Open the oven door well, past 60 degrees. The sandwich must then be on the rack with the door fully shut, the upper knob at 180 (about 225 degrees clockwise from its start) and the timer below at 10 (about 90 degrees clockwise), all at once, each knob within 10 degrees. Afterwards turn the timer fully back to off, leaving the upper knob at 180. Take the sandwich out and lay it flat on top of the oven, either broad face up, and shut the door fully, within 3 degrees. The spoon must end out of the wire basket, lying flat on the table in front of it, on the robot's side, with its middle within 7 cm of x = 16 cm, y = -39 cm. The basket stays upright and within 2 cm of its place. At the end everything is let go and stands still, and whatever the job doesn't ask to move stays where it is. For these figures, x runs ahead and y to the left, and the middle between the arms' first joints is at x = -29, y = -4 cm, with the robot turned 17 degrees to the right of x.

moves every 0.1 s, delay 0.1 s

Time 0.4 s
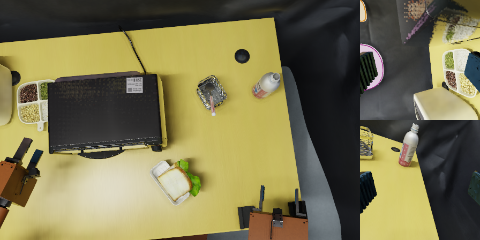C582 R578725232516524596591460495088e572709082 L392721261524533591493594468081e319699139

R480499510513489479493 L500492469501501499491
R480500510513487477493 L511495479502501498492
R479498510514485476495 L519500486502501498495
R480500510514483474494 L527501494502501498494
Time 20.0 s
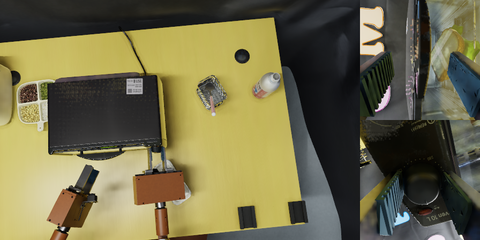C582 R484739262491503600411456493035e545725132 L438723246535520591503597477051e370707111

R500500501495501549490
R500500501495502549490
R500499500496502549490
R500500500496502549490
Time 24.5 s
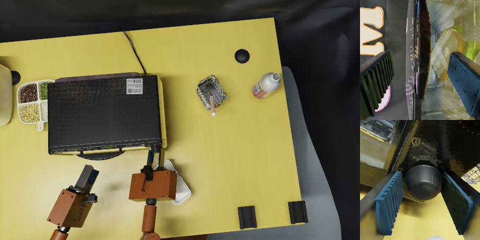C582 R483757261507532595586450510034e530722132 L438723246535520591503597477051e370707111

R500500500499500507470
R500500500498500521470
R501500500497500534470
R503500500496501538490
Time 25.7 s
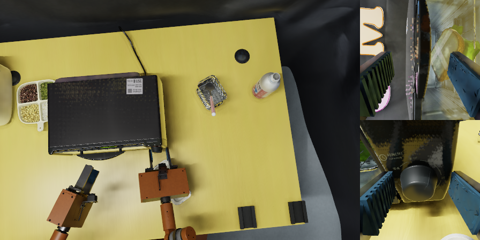C582 R485757261485535593599511512050e540724128 L438723246535520591503597477051e370707111

R497499499504500454500
R495499501504500465500
R495499503502500478500
R497500501501499489460
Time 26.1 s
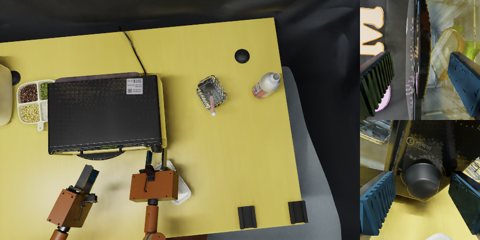C582 R484757260505533594589456510050e528721129 L438723246535520591503597477051e370707111

R497499501500499498460
R500500500499500504460e498499497
R501500500500500507470
R500500500498500520470
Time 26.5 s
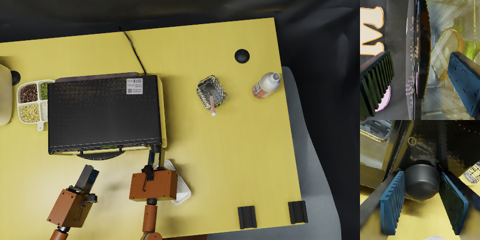C582 R484757261506532594588454510032e528721129 L438723246535520591503597477051e370707111

R500500500497500534470
R504500500497501538490
R503500500496501539490
R503501500497500528490
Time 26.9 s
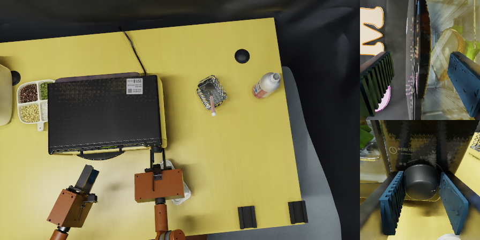C582 R484757261489535593599502511032e535723126 L438723246535520591503597477051e370707111

R503501501499500517490
R501500501500500508520
R501501499500500501520
R500500500500500500515
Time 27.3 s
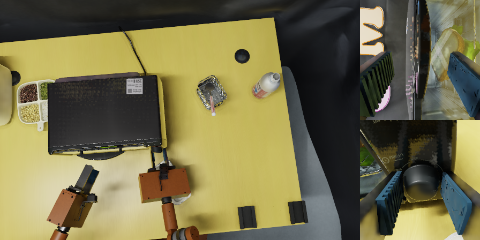C582 R484757261480533592596526511041e541724126 L438723246535520591503597477051e370707111

hold
hold
hold
R500500500500500500460
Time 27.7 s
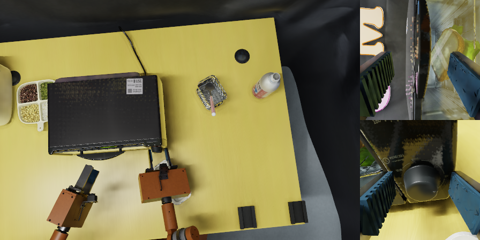C582 R484757261480533592596526511050e541724126 L438723246535520591503597477051e370707111

R500500500500500499460
R500500500500500496460
R499500500500500493469
R499500500502500478469
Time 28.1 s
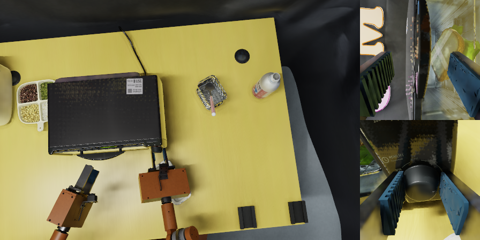C582 R484757261481534592597522511032e539723126 L438723246535520591503597477051e370707111

R499500500504500464469
R495498500503500460490
R495499499503500459490
R495498500503499470490
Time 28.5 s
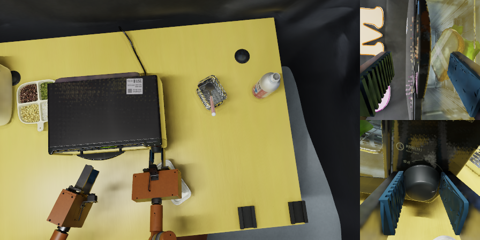C582 R484757261500534594594468511032e529721127 L438723246535520591503597477051e370707111

R495499501502499482490
R498499500501500491520
R499499500500500498520
R500500499499500515515
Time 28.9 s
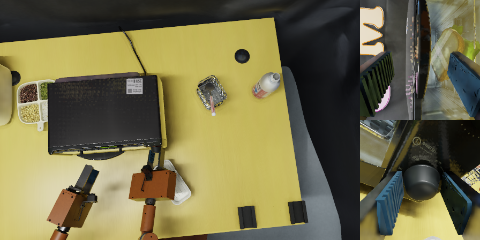C582 R483757261509531595583446510047e525720128 L438723246535520591503597477051e370707111

R501499498497500530500
R504498499496500542500
R504500499495501553500
R505500501497501540500
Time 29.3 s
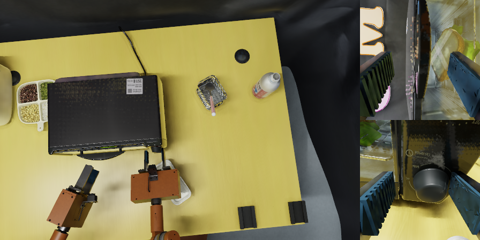C582 R482756260485535593599509512051e532722125 L438723246535520591503597477051e370707111

R507501503499500523500
R503501502499500511460
R502500502500500501460
R500500500500500496460
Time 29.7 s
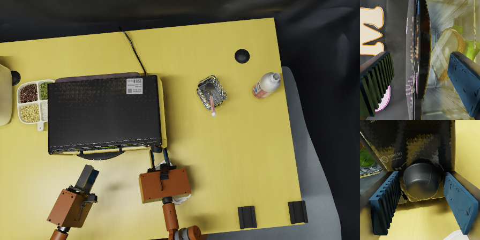C582 R484758261479533592595530511036e540724125 L438723246535520591503597477051e370707111

R500500500500500492470
R499499500502500476470
R499499500504500462470e452488491
R495498500504500459490e446484493
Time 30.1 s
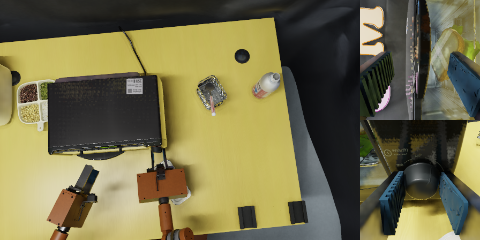C582 R484758261488535593599502512032e534722125 L438723246535520591503597477051e370707111

R494500499503500458490
R495499500502500469490
R495498500502500481490
R499499500501500491520
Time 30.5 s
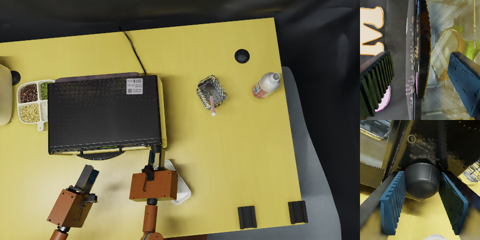C582 R484758260508532594587452509032e519718125 L438723246535520591503597477051e370707111

R499499501500499496520
R501500495499500508516
R501500489499500518500
R502499493499500511500
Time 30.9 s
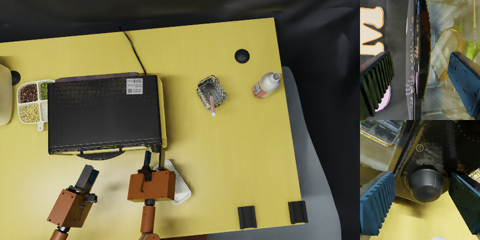C582 R482757260505532595588454511051e519718124 L438723246535520591503597477051e370707111

R503500498
hold
hold
hold
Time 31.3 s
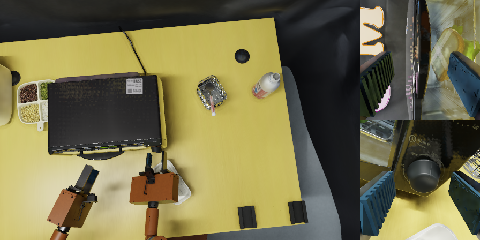C582 R483757258503533594591460511051e520718121 L438723246535520591503597477051e370707112

R503495497 L503503505501500500495
R506490493 L505506509502500501495
R510482487501499498500 L506506515501500500492
R515478483501498497500 L507504520500500500493
R512484487502495492500 L507502519500500500492
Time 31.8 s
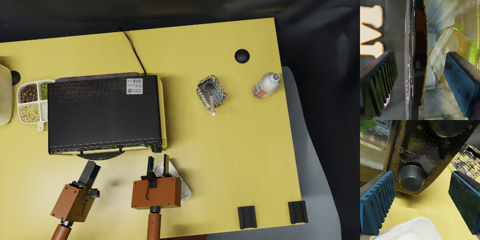C582 R486751254502533594590458512051e522718116 L439725250534520592502598478043e371709115

R508489493503492487500 L506502515500500500494
R506493495503490486500 L504501510500500500491
R506494495504490486500 L502500507501500500493
R506493496504490485500 L501501503501500500486
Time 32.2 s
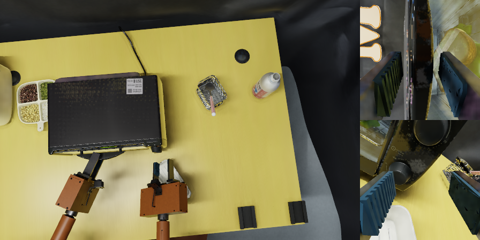C582 R490747250497529596579442520051e532720112 L441726256535520592502598478033e374713121

R506494496503490485500 L500501501500500500486
R506493496504490485496 L500500500499500500486
R506493496504490485500 L500500499500500500487
R506494496504490485500 L500500497501500500493
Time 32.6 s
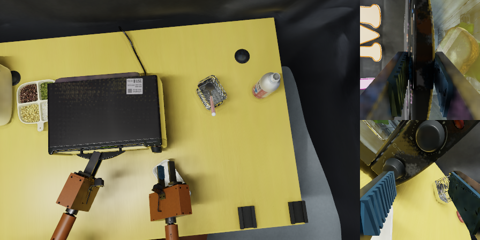C582 R492744248486525596557423528048e549723114 L441726257534519592502598479021e375713121

R506494497504490485500 L500502494501500500493
R506494497503490485500 L501502488502499500493
R506493497504489485500 L501504482503499500490
R506492497504489485495 L502507478504500499490e458502511
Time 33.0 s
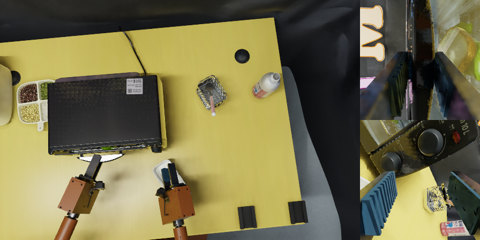C582 R494741247478524594537412531048e564724119 L441726253533516593500598483022e373712120

R506493496504490485495 L503509476504501499490e459502514
R506493496504490486500 L503509478504501499490
R506494497504490486500 L502509481504500499490
R506493498504490485500 L502507487
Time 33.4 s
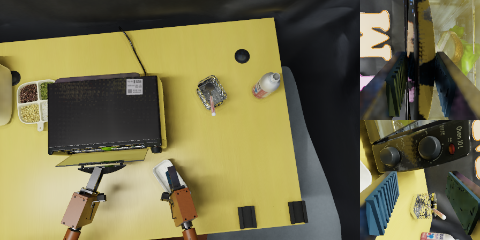C582 R496739244469525592511405530044e580722127 L442729245533509594499600491023e359712124

R506493497504491486500 L502505492
R504494498503493490500e516494506 L501502497499501498523
R503497499501496494500e507497500 L501499500498501497523
R502499500 L500499500500500500515
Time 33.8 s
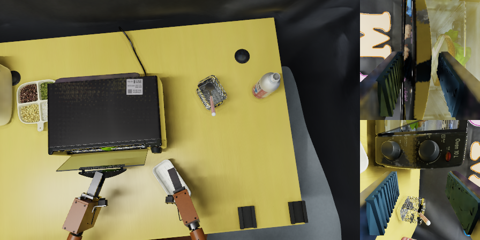C582 R497737243462527588491404526044e591719134 L443731241534509594501600490037e356712125

hold
hold
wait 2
L500497500497500500506
L500495500495500499506
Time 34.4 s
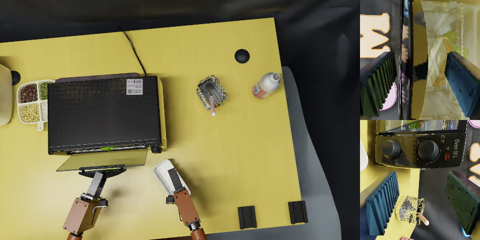C582 R497736243462527588490404525044e591718134 L443731241535510593501599489047e358712123

L497498501491500499509
L495503502487500499507
Re496502492 L492501505487497499511
Re495502491 L497499504486498498508
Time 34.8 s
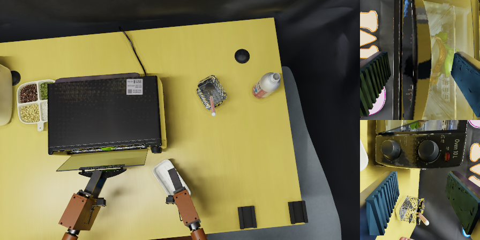C582 R498736243462527588489404525044e591718133 L442731242535524591501597474060e367708114

L501497504478499496500e472527542
L503502505471501496500e463543571
L509504504469505496500e492540577
L505506495483502498500
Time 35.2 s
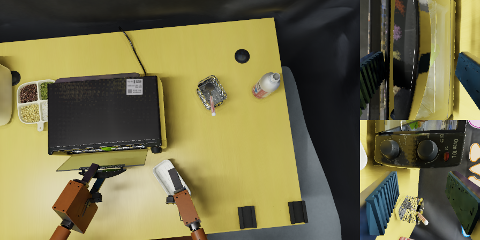C582 R498736243462527588489404525044e590719132 L440734243534554577505581441066e369713122

L503506487496500499500
L502517472495500500500
L502516468494500500500
Re497501494 L503522465492500499500e493487477
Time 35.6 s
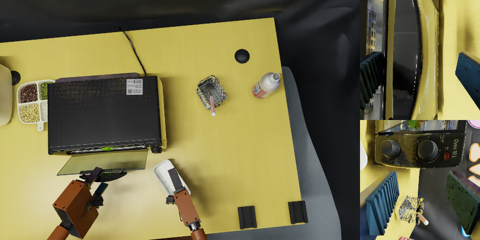C582 R498736243462527588489404525044e590719131 L442737235537561570507573432066e370714123

Re496501493 L503527464491500499500
L502531466491500500500
L502533470491500500500
L502534476491500499500
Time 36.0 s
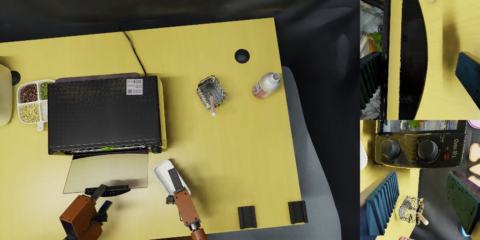C582 R498736243462527588489404525044e589719131 L444748223538569562507565424066e368710116

L501534481492500499500
R492501500501498500500 L500532487493500500500
R484502500502497501500 L499529491494500500500
R468505501504494502493 L500522495496500500500
